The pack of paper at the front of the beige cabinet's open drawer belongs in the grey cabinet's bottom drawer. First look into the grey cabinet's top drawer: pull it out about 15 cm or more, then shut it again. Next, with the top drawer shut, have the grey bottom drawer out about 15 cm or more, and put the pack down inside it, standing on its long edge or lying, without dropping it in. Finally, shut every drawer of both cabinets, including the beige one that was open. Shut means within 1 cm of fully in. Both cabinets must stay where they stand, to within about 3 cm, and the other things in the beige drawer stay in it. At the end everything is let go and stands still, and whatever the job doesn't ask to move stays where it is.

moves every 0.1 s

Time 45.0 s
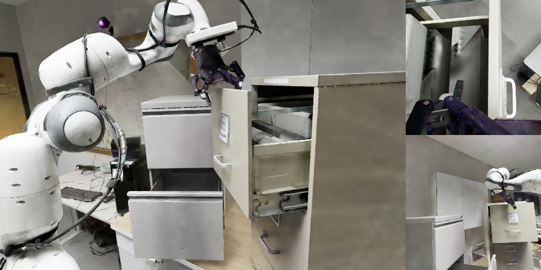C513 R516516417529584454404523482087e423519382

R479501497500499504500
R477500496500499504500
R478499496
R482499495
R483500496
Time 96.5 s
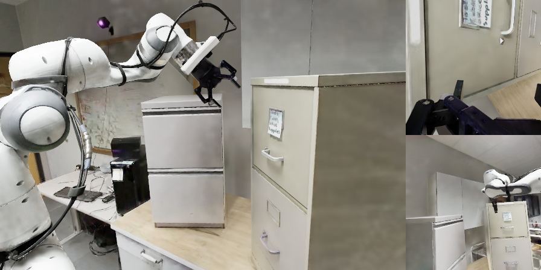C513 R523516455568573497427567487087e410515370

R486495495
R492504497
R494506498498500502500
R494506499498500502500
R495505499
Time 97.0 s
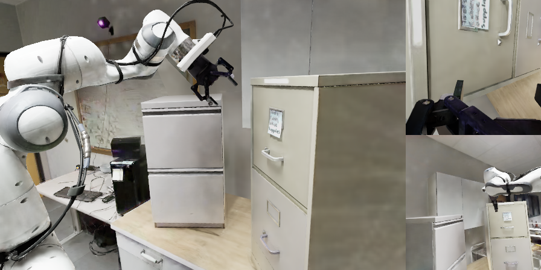C513 R521515454567574496426566487087e409515370

R496504500
R498503499
hold
hold
hold
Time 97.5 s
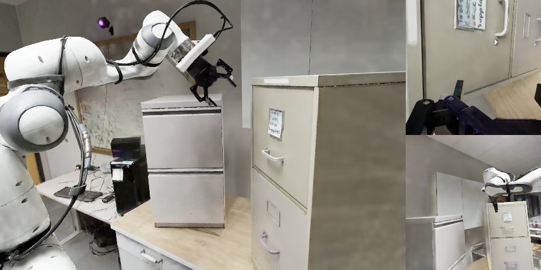C513 R520516454566575495426565486087e410515370

hold
hold
hold
hold
hold
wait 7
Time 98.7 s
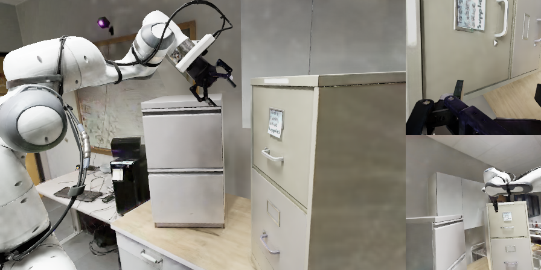C513 R520516453566575495426565486087e409515369

hold
hold
hold
hold
hold
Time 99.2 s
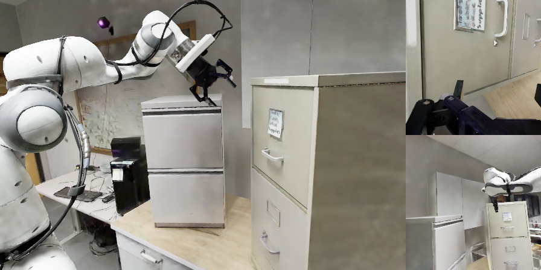C513 R520516453566575495426565486087e409515369

done
